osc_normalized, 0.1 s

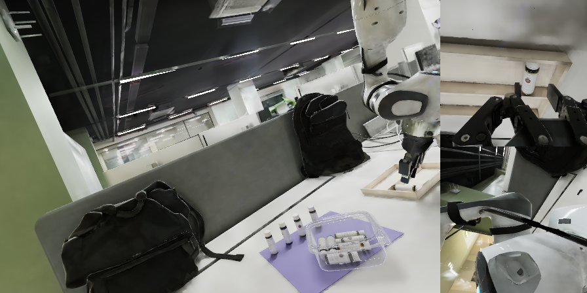R 433 -230 58, 42 -1 -91, 3 100 0, 40. Camera 48 597 431, 89 -46 -5, -44 -81 -37

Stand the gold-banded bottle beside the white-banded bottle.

[0.004, -0.001, -0.015, 0.000, 0.000, 0.000, 0.04]
